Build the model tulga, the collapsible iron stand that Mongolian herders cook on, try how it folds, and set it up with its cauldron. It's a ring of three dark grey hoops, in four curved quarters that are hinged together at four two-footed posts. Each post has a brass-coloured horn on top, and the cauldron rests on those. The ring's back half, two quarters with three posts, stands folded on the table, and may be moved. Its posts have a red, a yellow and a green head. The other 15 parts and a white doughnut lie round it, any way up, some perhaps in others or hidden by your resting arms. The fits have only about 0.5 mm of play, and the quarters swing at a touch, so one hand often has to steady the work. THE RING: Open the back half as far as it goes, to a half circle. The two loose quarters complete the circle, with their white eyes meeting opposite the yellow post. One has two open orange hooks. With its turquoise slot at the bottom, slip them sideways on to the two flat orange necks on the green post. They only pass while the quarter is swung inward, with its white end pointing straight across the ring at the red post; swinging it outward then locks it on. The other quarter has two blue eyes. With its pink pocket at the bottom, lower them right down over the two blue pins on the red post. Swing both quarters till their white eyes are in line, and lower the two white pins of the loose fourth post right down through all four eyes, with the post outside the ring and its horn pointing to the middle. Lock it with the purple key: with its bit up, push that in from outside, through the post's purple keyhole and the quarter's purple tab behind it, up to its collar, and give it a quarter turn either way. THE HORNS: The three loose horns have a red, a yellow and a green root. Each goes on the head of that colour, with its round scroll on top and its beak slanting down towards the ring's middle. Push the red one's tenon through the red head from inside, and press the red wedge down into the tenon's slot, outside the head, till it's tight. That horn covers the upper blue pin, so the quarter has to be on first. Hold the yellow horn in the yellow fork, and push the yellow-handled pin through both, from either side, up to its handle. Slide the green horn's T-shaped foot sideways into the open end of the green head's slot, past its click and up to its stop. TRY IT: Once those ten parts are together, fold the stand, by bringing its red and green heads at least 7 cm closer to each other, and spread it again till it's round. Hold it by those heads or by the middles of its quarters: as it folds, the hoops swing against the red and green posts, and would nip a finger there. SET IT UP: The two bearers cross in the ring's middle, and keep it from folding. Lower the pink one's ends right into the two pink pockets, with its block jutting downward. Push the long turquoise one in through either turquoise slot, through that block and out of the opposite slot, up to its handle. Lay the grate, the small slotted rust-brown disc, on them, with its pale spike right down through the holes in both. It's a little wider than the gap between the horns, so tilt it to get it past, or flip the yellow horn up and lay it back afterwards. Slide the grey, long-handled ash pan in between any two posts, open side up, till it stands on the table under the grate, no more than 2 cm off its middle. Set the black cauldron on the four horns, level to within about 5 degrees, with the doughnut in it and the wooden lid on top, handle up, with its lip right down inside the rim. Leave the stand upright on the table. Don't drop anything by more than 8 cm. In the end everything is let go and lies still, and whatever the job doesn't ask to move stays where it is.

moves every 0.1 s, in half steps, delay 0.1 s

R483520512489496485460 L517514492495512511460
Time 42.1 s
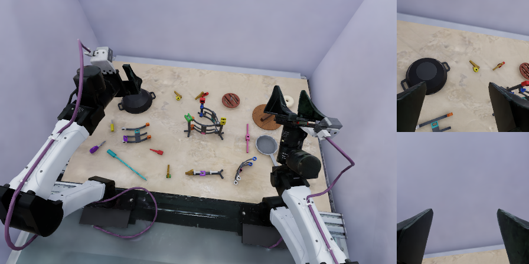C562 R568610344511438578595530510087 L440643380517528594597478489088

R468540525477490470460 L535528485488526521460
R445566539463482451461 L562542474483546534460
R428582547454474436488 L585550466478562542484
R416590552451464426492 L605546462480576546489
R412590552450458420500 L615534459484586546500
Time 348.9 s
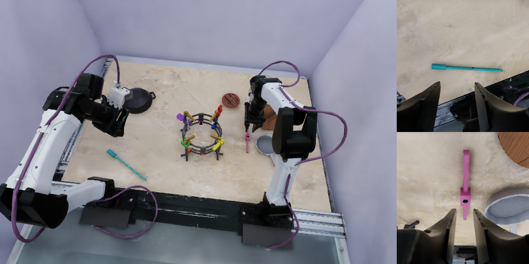C562 R562704363500600501599500489023 L431667341522591535586499449048

hold
hold
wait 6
R500502500500500500518
R500502500500500500518
R500502500500500500513
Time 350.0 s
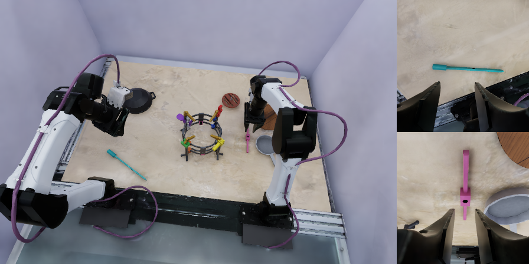C562 R562704363500600500599500489040 L431667341522591536586499449048

hold
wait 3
R501518494
R503532490498502498500
R503540488
R502526498
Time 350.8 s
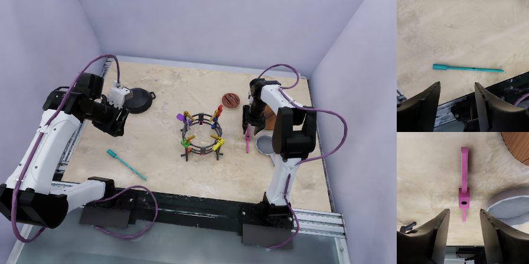C562 R563708360500600497599500489041 L431667341522591536586500449048

R500522504506502499500
R499518506506502499500
R498518504506502499500
R499514506506502499500
R497514506506502499500
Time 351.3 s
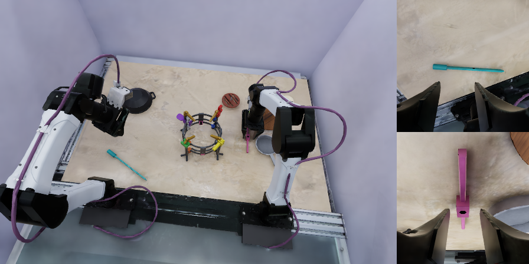C562 R563712358500600497599500489041 L431667341522591536586500449048

R497514506
R496514504
R497510506
R497504506
R497500508
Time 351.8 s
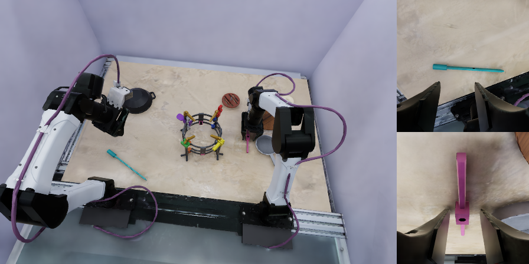C562 R563715358500600497599500489041 L431667341522591536586500449048

R497500508
R497500508
R497500508
R497500508
R497500508
R497500508
R497500508
R497500508
R497500508
R499500508
R499500508504502500460
R499500508504502500460
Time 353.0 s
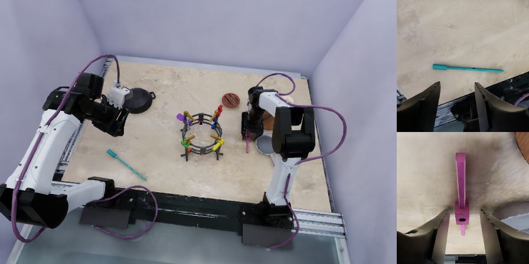C562 R563715358500600498599499488029 L431667341522591536586499449048

R499498506504500500471
R501498506502500500485
R499498506502498500485
R499498506502498500485
R498498504
R501498506
R501498506
R501498506
R501498506
R501498506
R500498504
R500498504
R500498504
R500498504
R500498504
R500498504
R500498504
R498476500 L528494497493488485482
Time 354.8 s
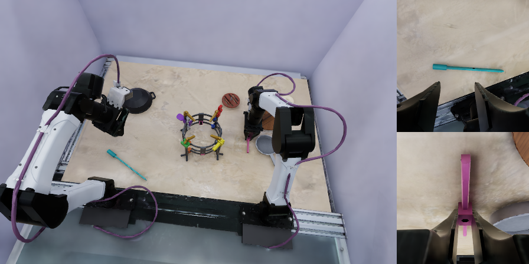C562 R563715358500600498599499487016 L431667341522591536586499449048

R498452498500498500490 L556488495483476469482
R484414501515494509490 L596476495467462451487
R468378503530490517490 L624464496454454438500
R447338491553480529490 L644456499440448433500
R430314480572472539490 L654450498429444432500
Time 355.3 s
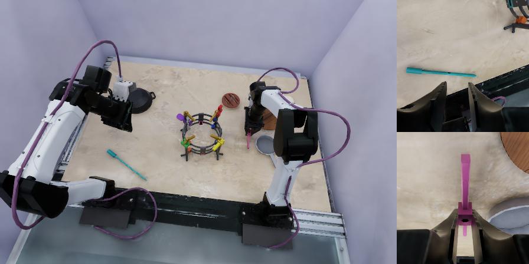C562 R561703363497599513599504489016 L446663343537589526590472468031

R414318466580462543490 L658448495420444437500
R409328468586456544490 L656444493414444442500
R407346473588452542490 L652442492407446448500
R405360473590448540490 L650440492403448455500
R407370473594446535490 L646440492396450464500
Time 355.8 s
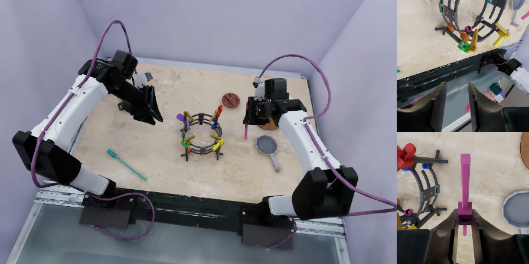C562 R549671357470575559595524519016 L474656345560580501579441516031

R405374473598444533490 L644438493393454470500
R409384472599444527490 L638438495390458480500
R413392472599444525490 L634440493388462486500
R421406471592448519490 L620446493397468492500
R427418469588450516490 L606452492403474497500
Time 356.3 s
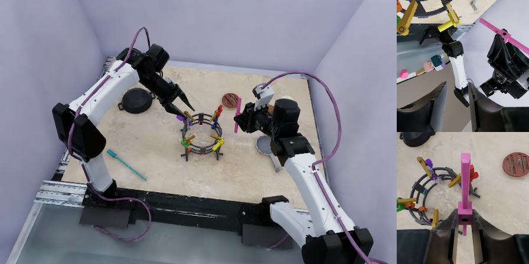C562 R536655351443530576582517555016 L502648347571565474563456564031

R435428468584456512490 L580458493424482499500
R438436464581458510490 L562464496440488500500
R446446463575462509490 L533476493462492500500
R450452462571466507490 L513484491476496498500
R457466466563470506490 L501488490484500499500
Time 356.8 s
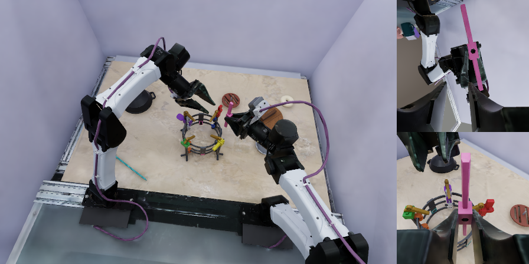C562 R528650347428500569569497572016 L514645348574556462558476578031

R461482468553474505490 L497490490490500497500
R470504475534480503490 L497490490490502497500
R478516478520484500490 L497492490490502497500
R484508481514488499490 L497492490490502497500
R488506483508490499490 L497494492492500499500
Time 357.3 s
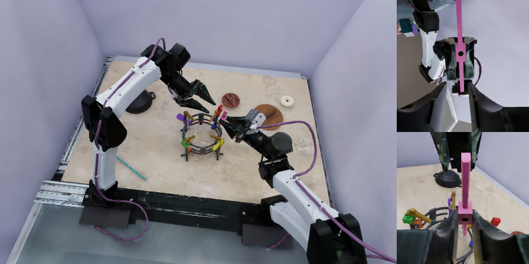C562 R523650344421483559562482577016 L514644347574555460558479579031

R491504485506492499490 L500496496
R491508487502492498490 L500500498
R491514487500494498490
R491516489498494498490
R493514491
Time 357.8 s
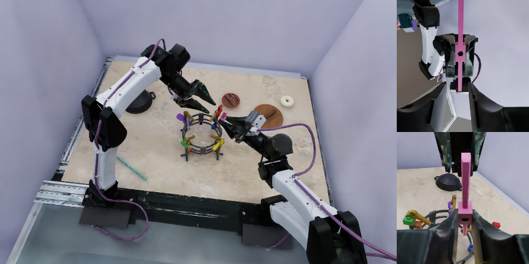C562 R523649344420481557560480577016 L514643346574553459558480579031

R495508494
R500502498
R500502498
hold
hold
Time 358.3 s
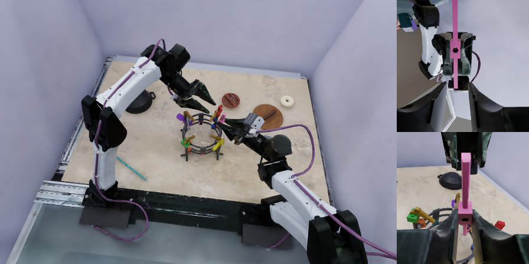C562 R522651342419482556558480579016 L514643346574553459558481580031

hold
hold
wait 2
L509502491
L520504482504500500500
L520502480
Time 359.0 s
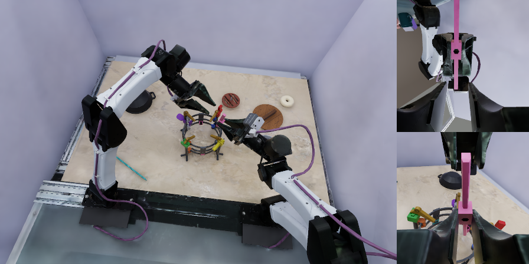C562 R522651342419482556558480579016 L514645346573553458558484580031

L524492478510500495500
L523484484512498495500
L521486488512496495500
L517486492512498497500
L512490497512498497500
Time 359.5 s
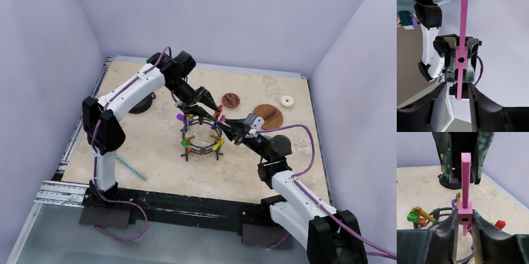C562 R522651342419482556558480579016 L518646341573553457558484580031

L506488503512498497500
L502490504510498497500
L500488502510498497500
L506490497510498499500
L510492495508498499500
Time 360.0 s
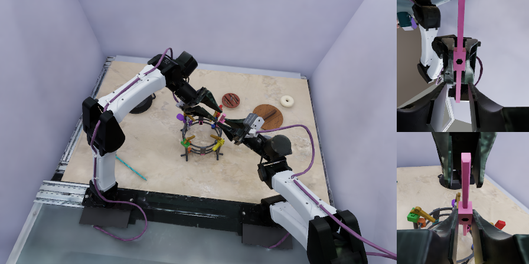C562 R522651342419482556558480579016 L519646341574553459557483580031

L510494495506500499500
L513500493
L514504495
L514504495
L512504495
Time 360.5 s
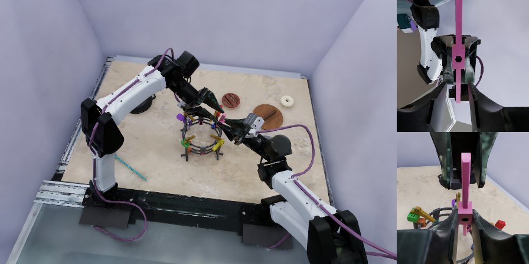C562 R522651342419482556558480579016 L521645340574554459558481579031

L506502499
L504500502
hold
hold
hold
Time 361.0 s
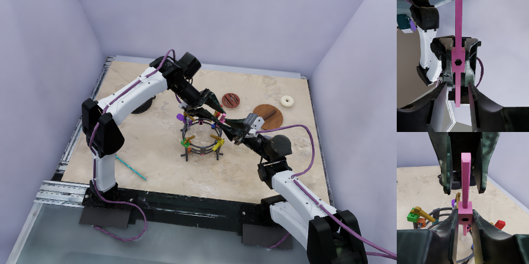C562 R522651342419482556559480579016 L522646340574554460558481580031

hold
hold
hold
L500498498500500498470
L500498498500500498470
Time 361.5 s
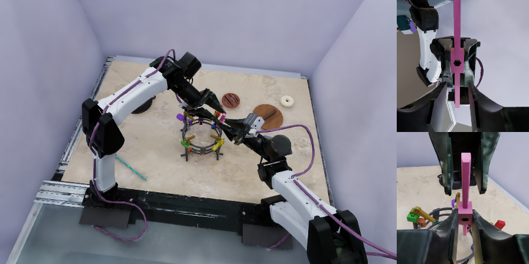C562 R522651342419482556559480579016 L522646340574554460557481579020

L500498498500500498481
L500498500500500500495
L500498500500500500495
L500498500500500500495
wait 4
R500500502500500500518
R500500502500500500518
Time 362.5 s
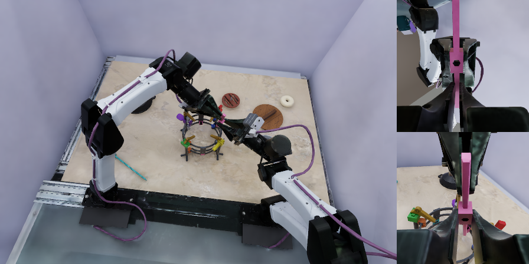C562 R522651342419482556558480579016 L522646340574554460557480579007

R502500502500500500517
R502504500
R506504495496498498500 L498502498500500502495
R509504489 L494506499502500504495
R512506483494496499500 L486524501516504517495
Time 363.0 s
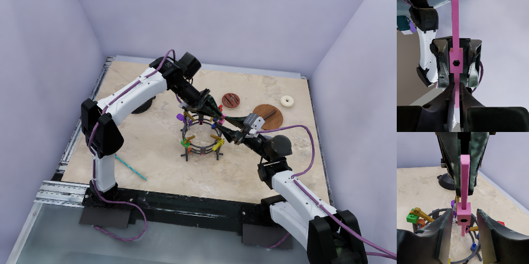C562 R522650342419481556559479578033 L522646340574555460557480580007

R516510480492496497500 L478538502531506527495
R518520474488492497500 L467552507552516543495
R519526470484492498500 L461568514567522554495
R529524463484492498500 L456582522578530565495
R532522457482490498500 L450598529581534575495
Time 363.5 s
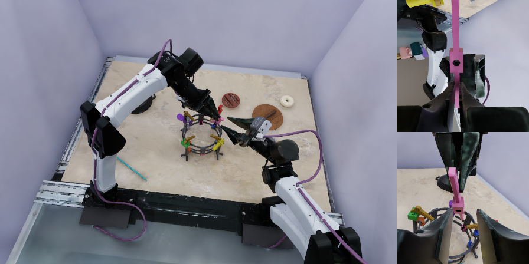C562 R527647338420480556559477577033 L519649340560576476567470568007

R533530463472488501500 L449602535584538579495
R528542473460486504500 L447596539584542579495
R516574499431482511500 L448586543584544579495
R509596515409480517500 L452576547583544577495
R505610532390480522500 L460570546579542573495
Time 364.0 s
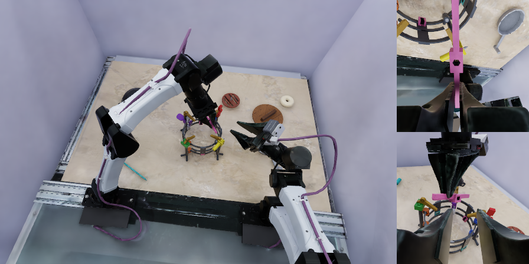C562 R534649335419484557559486580033 L515660342527596505589473538007

R508604539384482527500 L468566543575540569495
R510586539386484531500 L477568538557532555495
R512582537389486535500 L485574536542524544495
R509578535391488538500 L493578537528512525495
R509578533391490540500 L501572534521506512495
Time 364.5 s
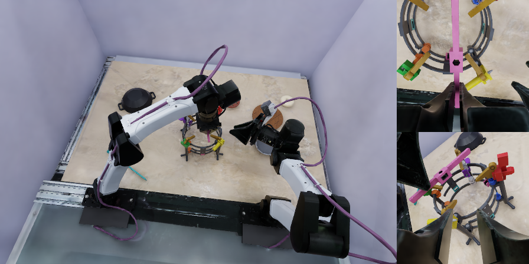C562 R537671348417512554551553568033 L512671342501594533599496510007

R509576533391490542500 L499574530515502507495
R511570533394492544500 L498564526512502503495
R511562531402494543500 L496538522512502503495
R511556527410496543500 L492516521512502503495
R508540519429496537500 L492500521512502503495
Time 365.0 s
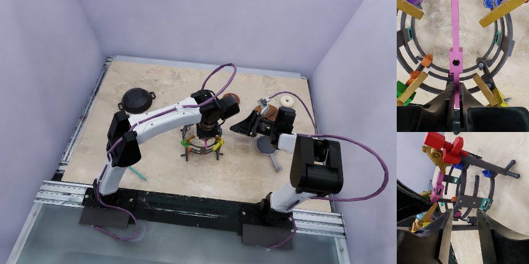C562 R540689358413524544536590522033 L511684342497594533600500510007

R507526515446496529500 L490498521512502503495
R504506504466494523500 L488498519511502505495
R502492498480494518500 L488502517511502507495
R499486492487492515500 L488502517509502507495
R499486490491492513500 L488502517509502507495
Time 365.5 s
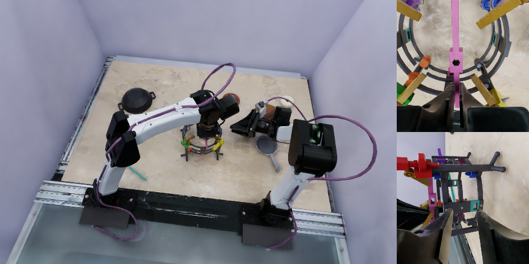C562 R541694361412526541530595504033 L511683343498594535600499509007

R499488490491492513500 L489502515509502505495
R499488492491494513500 L491502513506502503495
R499488492493494513500 L495502509
R499492492495496509500 L499498506
R499494494497496506500 L500496502
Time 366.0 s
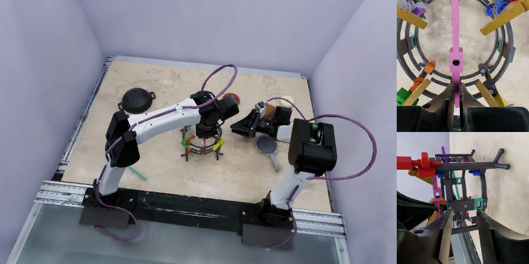C562 R541693360410523538525597501033 L510684345496592538600501508007

R500496498
hold
hold
hold
hold
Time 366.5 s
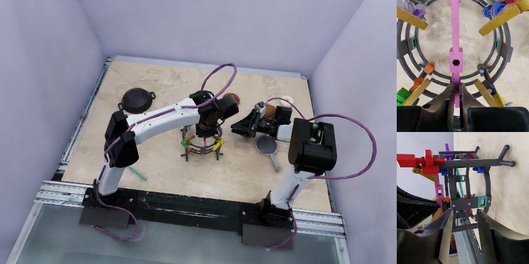C562 R541692360409521536523597500033 L510683345497592539600501507007

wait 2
L498498500498500500495
L494494503496502502495
L490492503496504502495
L488488503494504503495
L492494501494504503495
L496500498
L500502496
L502500496
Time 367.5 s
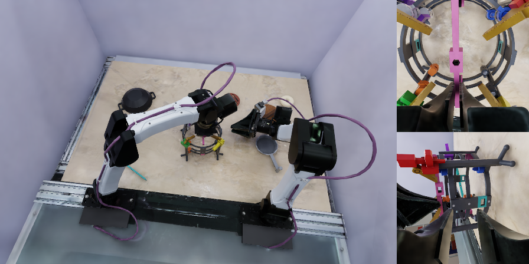C562 R541692360409521536523597500033 L508683346496592538600502506007

L499502494
L500502496
L500502496
L499500494
L500500496
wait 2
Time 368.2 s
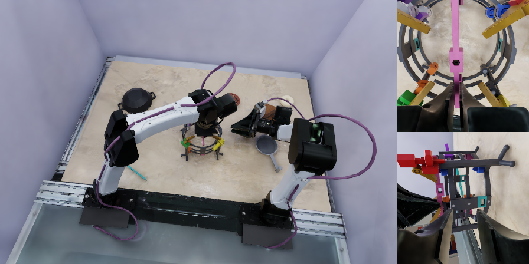C562 R541692360409522536523597500033 L508684345496593537600502505007

hold
hold
hold
hold
hold
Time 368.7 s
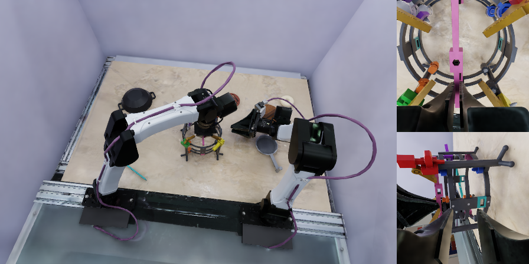C562 R541692360410522537523597500033 L508683345497593537600502505007

L500504500
L500506500
L500506500
L500506498
L499508494502502500495
L499512494
L497516494
L498516496
L500512500
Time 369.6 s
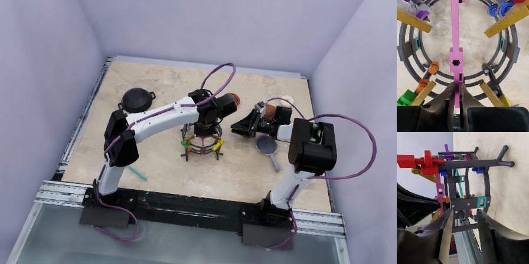C562 R541692360410522537523597500033 L508685345496593536600503505007

L502512498
L500512498
L500512498
L500512498
L500508498
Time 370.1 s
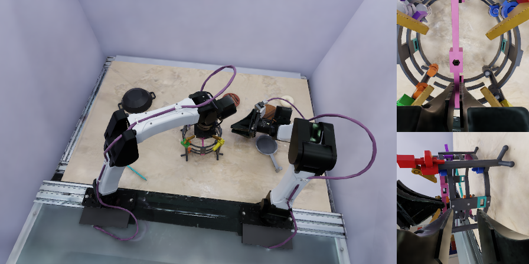C562 R541692360410522537523597500033 L508687345496593536600503505007

L500506496
hold
hold
hold
hold
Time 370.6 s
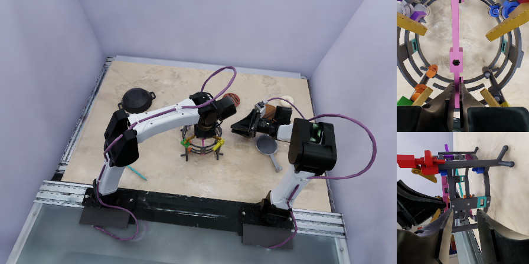C562 R541692360410522537524597500033 L508688345496593536600503505007

L498496498
L500490500
L500488500
L500490500
L500494500
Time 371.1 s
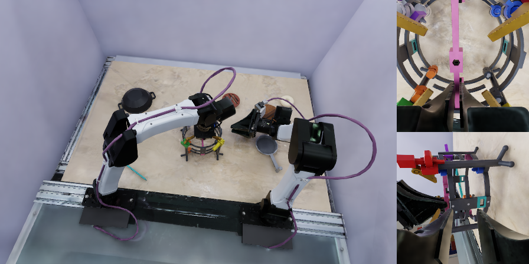C562 R541692360410522537524597500033 L508687345497593537600502505007

hold
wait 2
L502512500
L502522500
L504532500
L504536500
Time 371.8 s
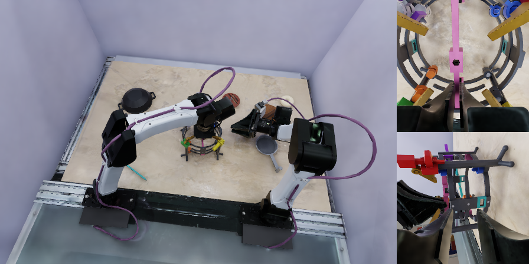C562 R541692360410522537524597500033 L507689345496593537600502505007

L506530501
L508526501
L508522503
L506522501
L504524502
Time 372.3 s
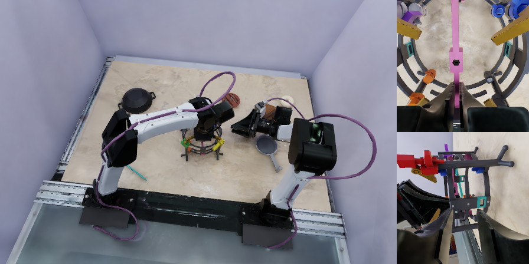C562 R541692360410522537524597500033 L508692345497593537600501505007

L502524502
L502524504
L500524504
L500524504
L500526504
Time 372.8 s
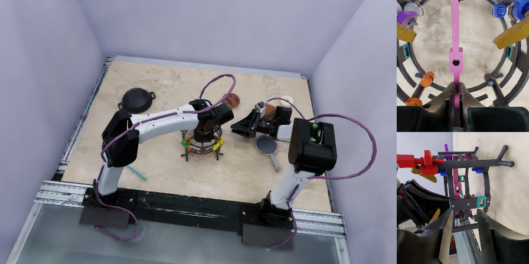C562 R541692360410522537524597500033 L508695345497593538600501505007

L500520504
L500516504
L500514504
L500514504
L498514504
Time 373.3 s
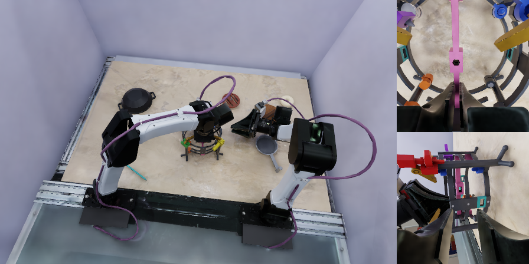C562 R541692360410522537524597500033 L508696345498593538600501504007

L498514502
L498514502
L498514500
L498512500
L498508498
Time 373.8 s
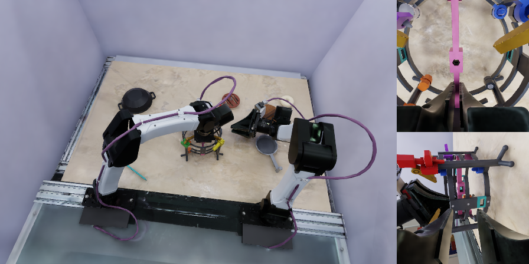C562 R541692360410522537524597500033 L508697345497593538600501504007

hold
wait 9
L502500500
L500502500
L500504502
L500508502
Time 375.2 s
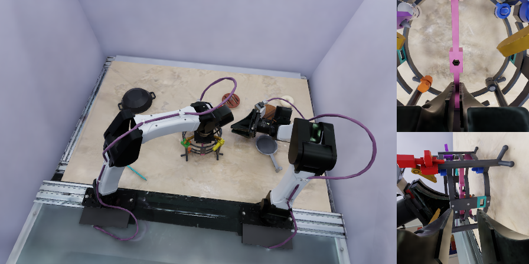C562 R541692360410522537524597500033 L508698345496593537600502504007

L502508502
L502508502502498500495
L502510502
L502510502
L500508502
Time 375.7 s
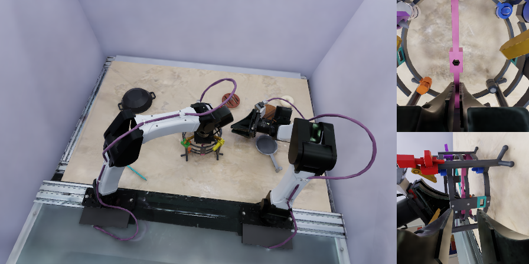C562 R541692360410522537524597500033 L508699345497593537600502504007

L500506504
L500504504
L500504504
L500504504
L500504502
L500504502
L500504502
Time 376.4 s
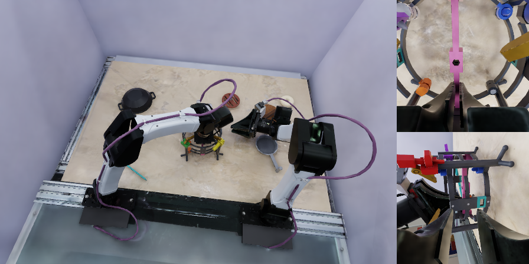C562 R541692360410522537524597500033 L508700345497593538600502505007

hold
hold
hold
L500502500500500500514
hold
hold
